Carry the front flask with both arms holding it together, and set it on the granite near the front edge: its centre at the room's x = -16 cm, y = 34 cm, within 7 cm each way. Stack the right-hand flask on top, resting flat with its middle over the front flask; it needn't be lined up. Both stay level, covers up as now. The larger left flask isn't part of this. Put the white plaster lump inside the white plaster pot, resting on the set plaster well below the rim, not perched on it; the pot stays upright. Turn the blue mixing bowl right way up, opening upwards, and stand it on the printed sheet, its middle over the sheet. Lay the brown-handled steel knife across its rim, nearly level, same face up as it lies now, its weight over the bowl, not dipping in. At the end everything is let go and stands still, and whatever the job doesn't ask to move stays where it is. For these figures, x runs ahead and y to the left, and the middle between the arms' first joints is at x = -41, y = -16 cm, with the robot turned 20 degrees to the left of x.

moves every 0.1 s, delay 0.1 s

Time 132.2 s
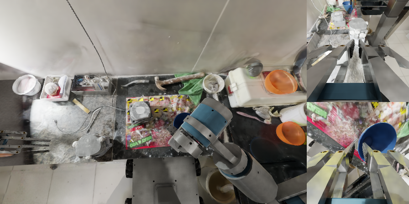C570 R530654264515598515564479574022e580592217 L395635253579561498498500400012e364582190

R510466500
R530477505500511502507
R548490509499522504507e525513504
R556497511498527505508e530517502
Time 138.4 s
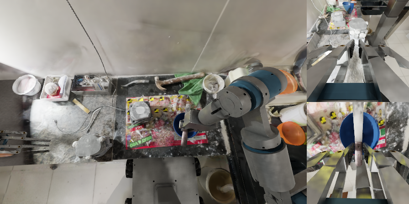C570 R538648268501600499598499481024e581593216 L395635253579561498498500400012e364582190

Re506501503
R500500500500500500519e507500504
R501499501500500500511
R500499500500500500506
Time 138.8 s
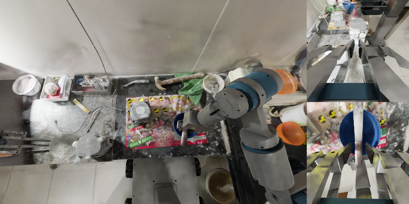C570 R537649268501600499598499481040e582593217 L395635253579561498498500400012e364582190

hold
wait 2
R500489500
R500479501
R503471501500500500507
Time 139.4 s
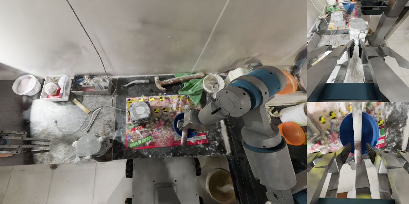C570 R538647268502600499598498480043e582591218 L395635253579561498498500400012e364582190

R506465500500500500507
R518466500501500500505
R528469501
R535474501
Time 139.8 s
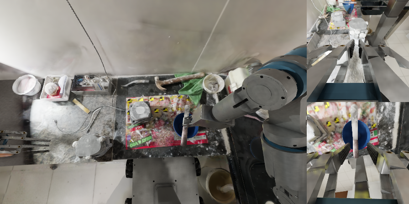C570 R543632268502600500598498480048e584586222 L395635253579561498498500400012e364582190

R539477501
R534482502
R528485501
R515492500
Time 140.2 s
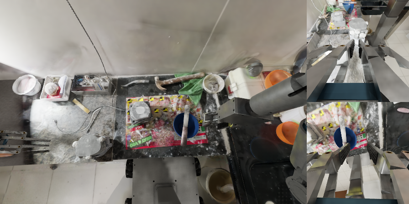C570 R558623269502600500598498480048e591585226 L395635253579561498498500400012e364582190

R503498501
hold
hold
hold
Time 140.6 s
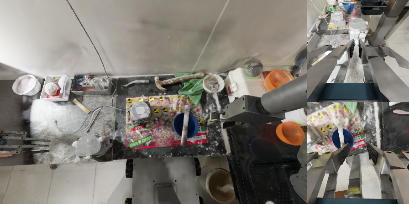C570 R561622269502600500598498480048e593585227 L395635253579561498498500400012e364582190

hold
hold
hold
hold
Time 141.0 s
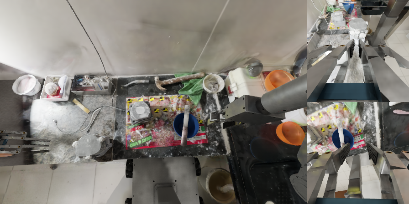C570 R561622269502600500598498480048e593585227 L395635253579561498498500400012e364582190

hold
hold
hold
hold
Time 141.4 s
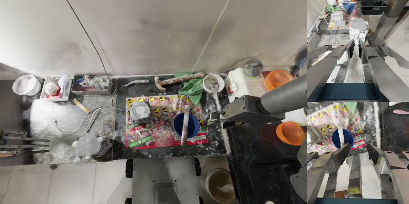C570 R561622269502600500598498480048e593585227 L395635253579561498498500400012e364582190

hold
hold
hold
hold
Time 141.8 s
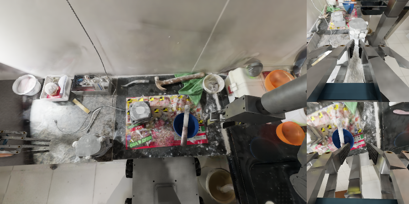C570 R561622269502600500598498480048e593585227 L395635253579561498498500400012e364582190

done
